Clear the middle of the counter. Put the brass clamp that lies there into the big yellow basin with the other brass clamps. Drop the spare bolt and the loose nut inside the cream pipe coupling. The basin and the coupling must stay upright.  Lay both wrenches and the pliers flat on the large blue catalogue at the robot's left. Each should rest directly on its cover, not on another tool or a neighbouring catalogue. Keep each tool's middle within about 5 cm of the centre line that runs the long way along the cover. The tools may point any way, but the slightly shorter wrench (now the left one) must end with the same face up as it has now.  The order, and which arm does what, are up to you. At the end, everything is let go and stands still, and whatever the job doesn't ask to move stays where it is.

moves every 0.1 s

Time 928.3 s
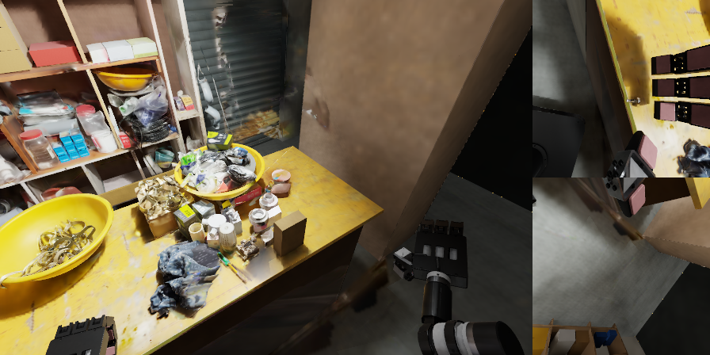C539 R616668353480562576598506521117e604657227 L403692303556550566583467455044e364645187 E500539

L496502500511509504500
L495504499512512506500
L495504499511512507500
L496502499506506505500
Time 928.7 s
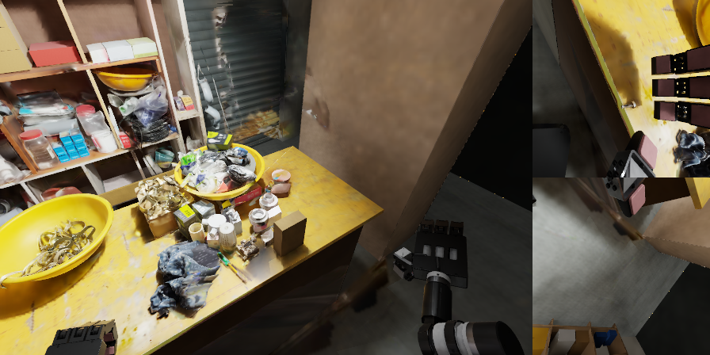C539 R616668353480562576598506521117e604657227 L401693303563544564577481438044e353642189 E500539

L497501499506506504500
L498501500508508504500
L497502500507507504500
L497502500507507503500
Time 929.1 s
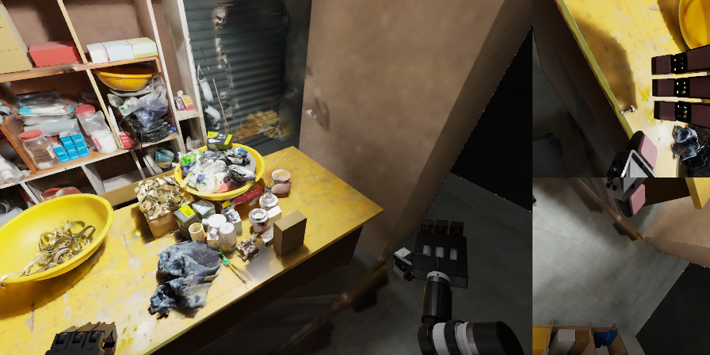C539 R616668353480562576598506521117e604657227 L400694303567541562570492429044e348641191 E500539

L497502500507507504500
L497502500506506504500
L498501500505505503500e499499499
L498501500505505503500e502499497
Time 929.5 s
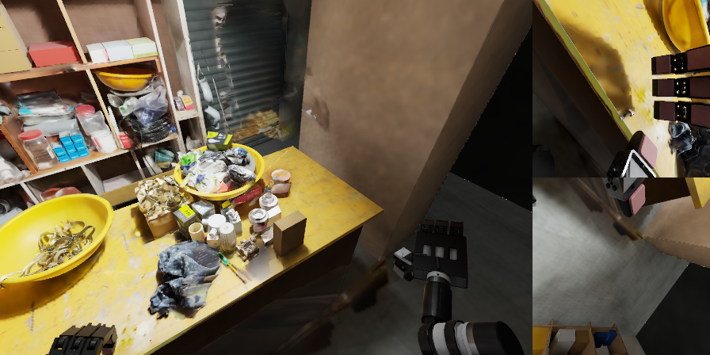C539 R616668353480562576598506521117e604657227 L399694303571538560564502423044e345640193 E500539

L497502499505505503500
L498501500505505503500
L498501501505505503500
L499501500504504502500e505501496
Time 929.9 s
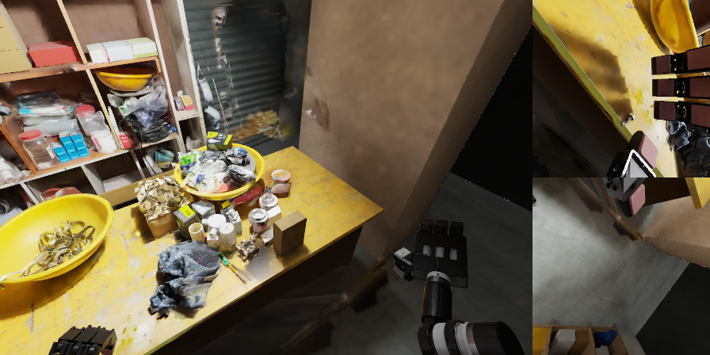C539 R616668353480562576598506521117e604657227 L399695303574537557557510419044e343640195 E500539

L499501500504504502500e507501494
L497502499505504502500
L498501500506505502500
L498501501505505503500
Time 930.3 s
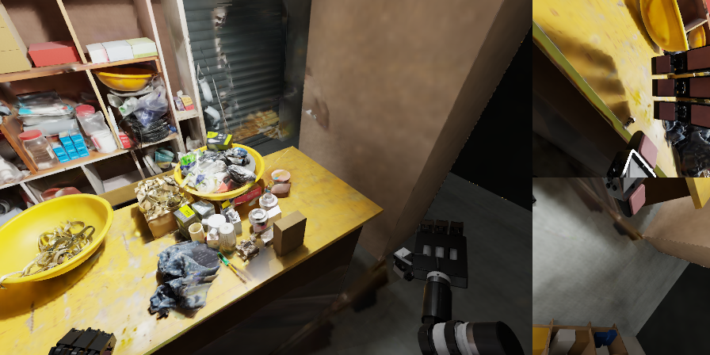C539 R616668353480562576598506521117e604657227 L398695302576535555551518416044e345641196 E500539

L498501501504504503500e506502497
Le508501493
hold
hold
